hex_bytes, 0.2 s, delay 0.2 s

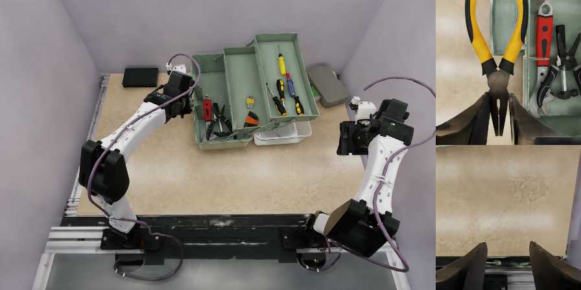R 421 756 401, -1 88 48, 100 0 1, 46. L -132 785 592, -4 70 71, 100 -4 9, 23. Camera 972, 0 88 48, 100 0 0

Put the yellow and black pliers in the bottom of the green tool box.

8008008008008008007CB7A792181780D7E2835FFF
